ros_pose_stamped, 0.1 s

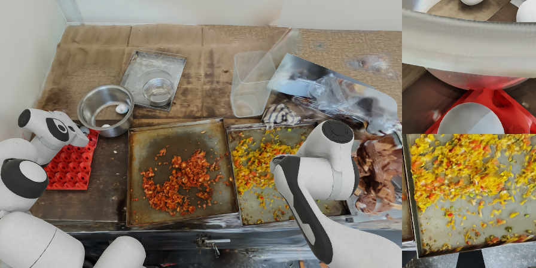R 330 -267 319, 1 1 -100, 0 -100 -1, 78. L 599 587 63, 33 -30 -90, -69 -73 -1, 41. Camera 2 20 1164, 48 3 -88, 4 -100 -1
right_pose: {position: {x: 0.3297, y: -0.2665, z: 0.3193}, orientation: {x: -1.000, y: 0.001, z: -0.006, w: 0.007}}
right_gripper: {position: 0.0780}
left_pose: {position: {x: 0.5992, y: 0.5875, z: 0.0633}, orientation: {x: 0.904, y: -0.361, z: 0.214, w: 0.080}}
left_gripper: {position: 0.0409}

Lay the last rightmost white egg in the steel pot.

left_pose: {position: {x: 0.5735, y: 0.5961, z: 0.1126}, orientation: {x: 0.908, y: -0.357, z: 0.202, w: 0.080}}
left_gripper: {position: 0.0385}
